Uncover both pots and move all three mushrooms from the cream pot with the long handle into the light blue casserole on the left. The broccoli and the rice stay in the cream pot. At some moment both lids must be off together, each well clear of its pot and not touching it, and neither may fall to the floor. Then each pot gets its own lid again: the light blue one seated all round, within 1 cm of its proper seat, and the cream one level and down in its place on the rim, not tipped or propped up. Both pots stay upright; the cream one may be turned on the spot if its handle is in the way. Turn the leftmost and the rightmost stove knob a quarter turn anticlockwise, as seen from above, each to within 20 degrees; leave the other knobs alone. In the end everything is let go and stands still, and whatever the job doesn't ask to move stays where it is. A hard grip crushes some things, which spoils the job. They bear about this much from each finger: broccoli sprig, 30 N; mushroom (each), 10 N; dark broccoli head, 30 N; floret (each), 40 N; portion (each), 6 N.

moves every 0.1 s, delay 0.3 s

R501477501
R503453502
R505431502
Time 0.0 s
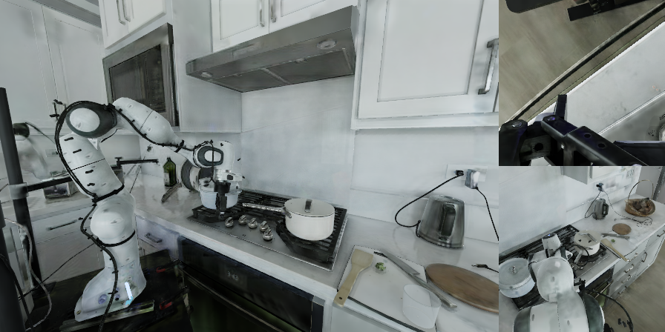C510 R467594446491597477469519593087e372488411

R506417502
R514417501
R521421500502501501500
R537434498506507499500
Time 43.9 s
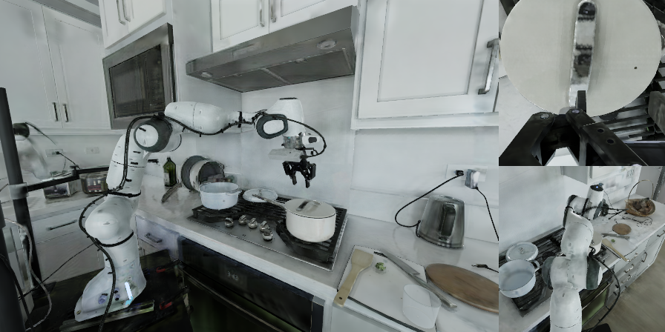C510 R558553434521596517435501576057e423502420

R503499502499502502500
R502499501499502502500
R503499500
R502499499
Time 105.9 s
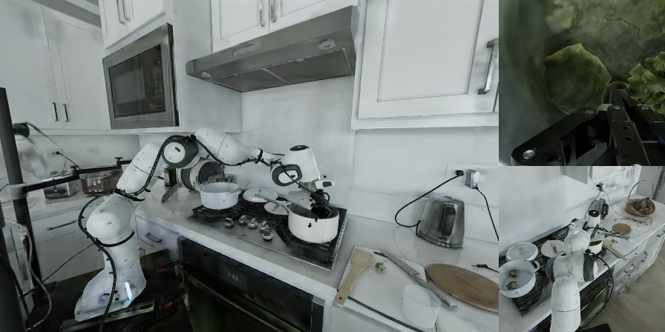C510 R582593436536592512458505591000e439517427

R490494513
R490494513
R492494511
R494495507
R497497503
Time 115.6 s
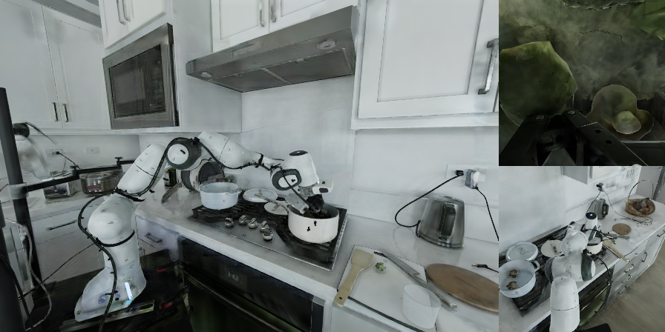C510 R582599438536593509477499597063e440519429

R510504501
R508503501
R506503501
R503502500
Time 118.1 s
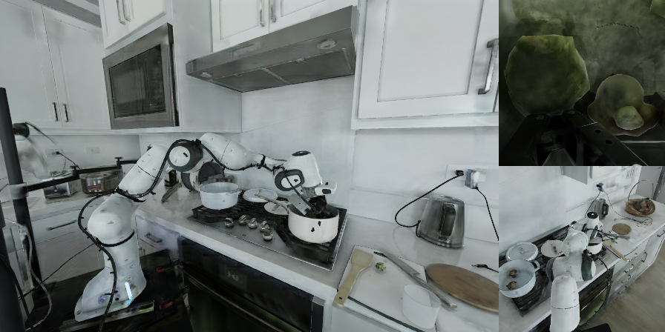C510 R584599435536593507482499598063e442522429

R491492498
R491493498
R492496499
R493499501
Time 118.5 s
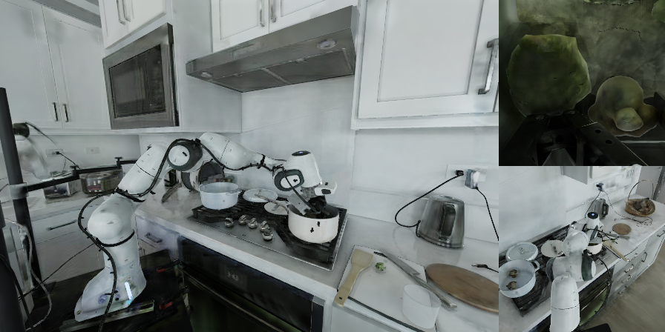C510 R584598434536593507483499599063e441520429

R496502501
R499503501
R501503500
R502502499
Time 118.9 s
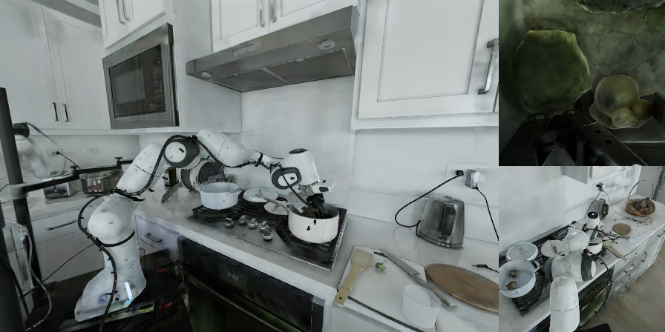C510 R581597434537593507483499599063e439518428

R503500500
R503500500
R503500500
R503500500
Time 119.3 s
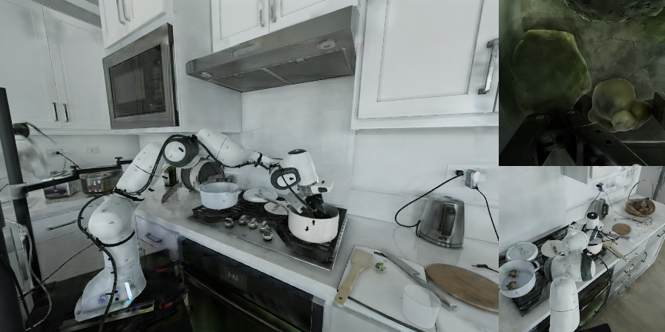C510 R581597434536593507483499599063e439517429

R503500500
R503500500
R503500500
R503500500
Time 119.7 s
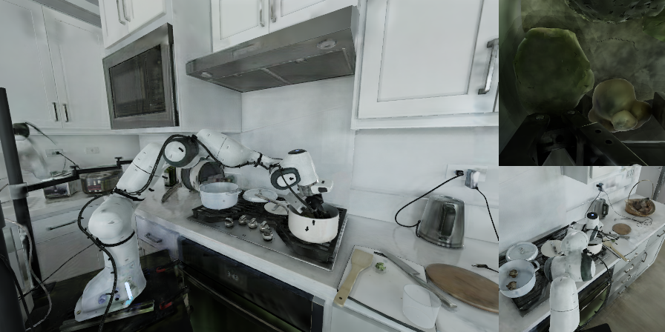C510 R581597434536593507483499599063e439517429

R503500500
R503501500
R502501500
R502502500
R501501499
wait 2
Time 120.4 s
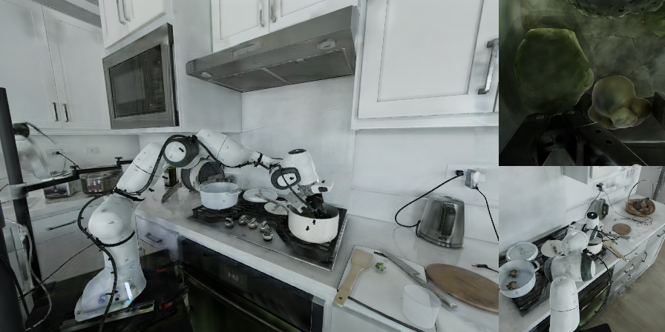C510 R581597434537593507483500599063e439518429

hold
hold
hold
hold
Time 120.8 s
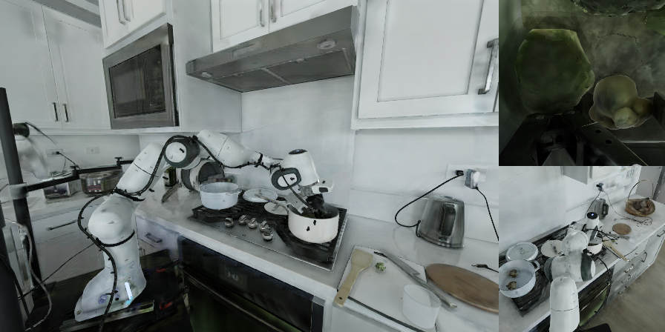C510 R582597434537593507483500599063e439518429

R496500500
R492499499
R489498498
R486498497
R483497496
R481497495
R480496494
R479497493
R479497493
R478498493
R481497496
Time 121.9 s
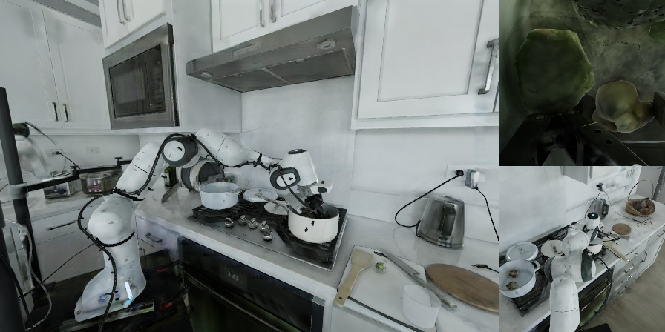C510 R579597432536593506484500599063e438516428

R484497498
R487497500
R489498501
R489498501
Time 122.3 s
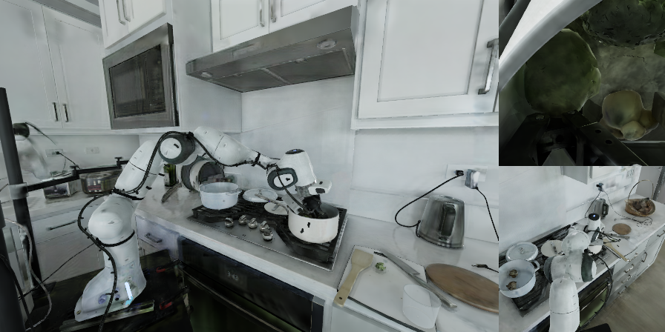C510 R577597430536593506485499599063e436514427

R490499501
R491501501
R494502500
R497503499
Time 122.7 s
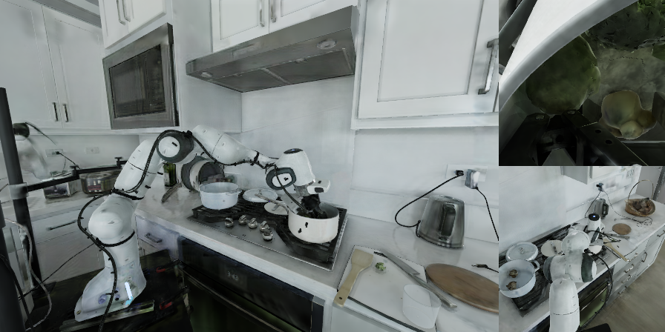C510 R576596430537593506484500599063e435513427

R499502499
R501502499
R501502499
R502501499
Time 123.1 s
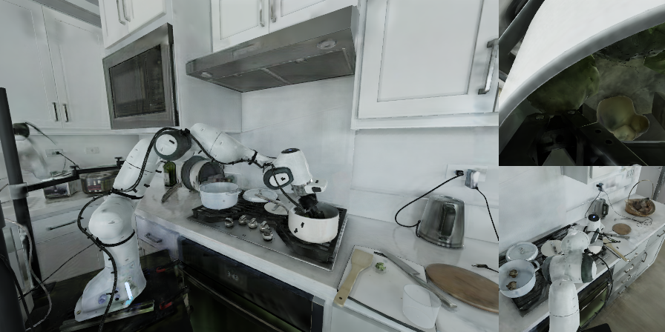C510 R574596430537593507483499598063e433511427

R502501499
R502501499
R502501499
R502501500
R502501500
R502501500
R502501500
R502501500
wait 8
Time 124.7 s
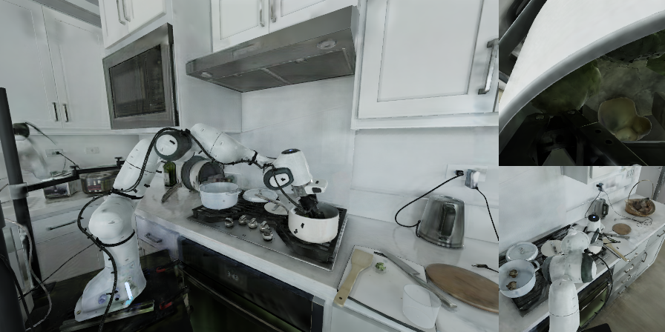C510 R574597430537593507483500598063e433511427

hold
R502499503500495500488
R504499505500489500488
R507500506500486500490
R509501508501485500500
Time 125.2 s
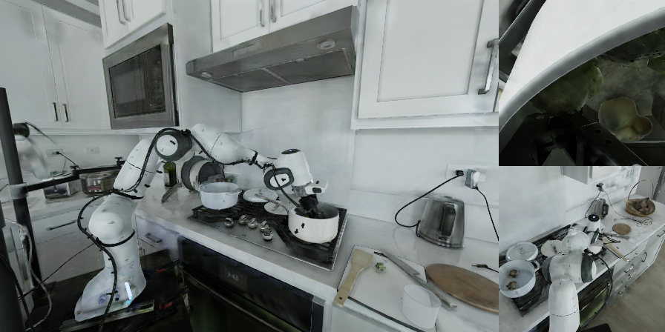C510 R574597430537593507482500598061e434512427

R512503508502489499500
R514504509502493499500
R513505509502496499500
R511506509502497499500
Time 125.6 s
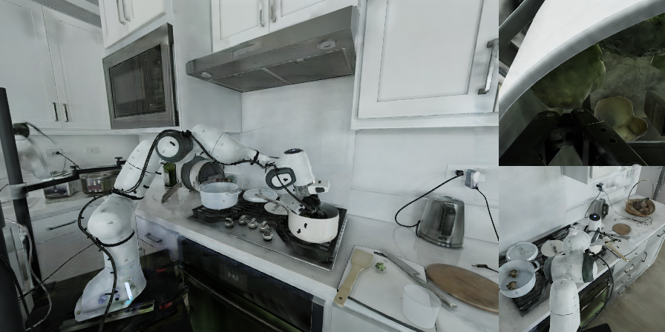C510 R575597431535593509472501596051e435513426

R509506508502497499500
R508506506502497499500
R506503505502498499500
R505500504502498499500
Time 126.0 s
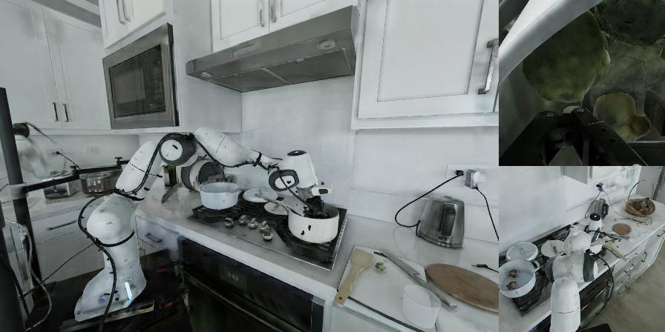C510 R578599432535593510470502595051e438515426

R504498504503498499500
R503498504503498499500
R502498504503498499500
R501498505502498499500
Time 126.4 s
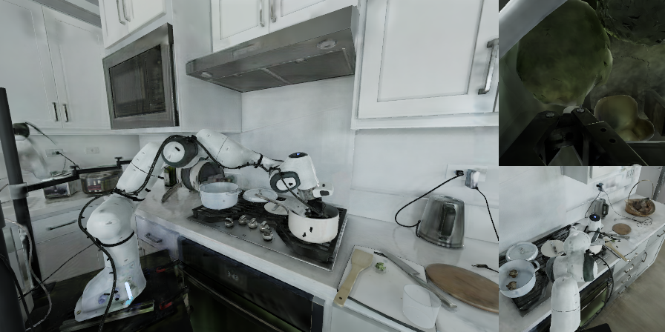C510 R579600432535593509470502595051e439517426

R501498504
R501499503
hold
hold
